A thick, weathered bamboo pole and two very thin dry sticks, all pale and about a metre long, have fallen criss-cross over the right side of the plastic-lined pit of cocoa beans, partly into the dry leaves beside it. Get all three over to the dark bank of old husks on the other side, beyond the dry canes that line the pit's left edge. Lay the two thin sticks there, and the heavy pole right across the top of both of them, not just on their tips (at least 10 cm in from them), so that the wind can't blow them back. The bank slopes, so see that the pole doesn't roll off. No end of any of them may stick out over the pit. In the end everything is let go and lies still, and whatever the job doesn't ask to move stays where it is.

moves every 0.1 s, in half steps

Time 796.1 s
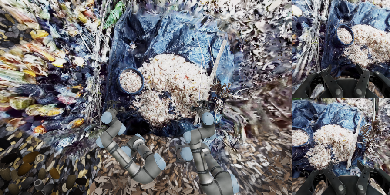C573 R592859338503586550600499495088 L421865341504589546600497497088

R507508513498500500489
R513516526494500499489
R526532553490502501466
R538546577484504500466
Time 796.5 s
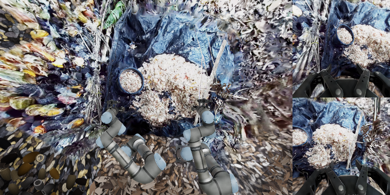C573 R594861340503588548600499495078 L421865341504589546600497497088

R553566606478504502460
R564584630474506501461
R575604645470506501472
R580618656466506500485
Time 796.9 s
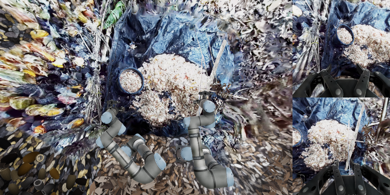C573 R599869352504592540600499493045 L421865341504589546600497497088

R582632656464506500493
R582642656464508500500
R578652649464508500500
R577660645462508502500
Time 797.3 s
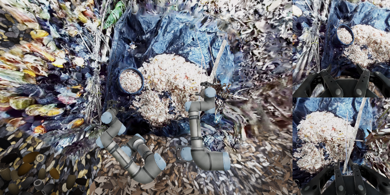C573 R610887373505597524599497490038 L421865341504589546600497497088

R572668637462508502500
R568676630462508502500
R563682620462508502500
R558684611462508500500
